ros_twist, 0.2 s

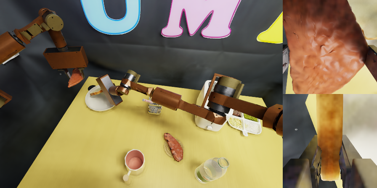R 821 220 111, 59 53 -62, -45 -42 -79, 11. L 816 331 225, -1 1 -100, 9 -100 -1, 60. Base. Head 0 50. Camera 295 -1 686, 65 0 -76, -1 -100 -1

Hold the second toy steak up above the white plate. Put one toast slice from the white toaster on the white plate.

right_twist: {linear: {x: -0.004, y: 0.002, z: -0.056}, angular: {x: 0.00, y: 0.01, z: 0.01}}
right_gripper: {position: 0.000}
left_twist: {linear: {x: 0.000, y: 0.000, z: 0.000}, angular: {x: 0.00, y: 0.00, z: 0.00}}
left_gripper: {position: 0.049}
cmd_vel: {linear: {x: 0.000, y: 0.000}, angular: {z: 0.00}}
head: {pan: 0.00, tilt: 0.00}
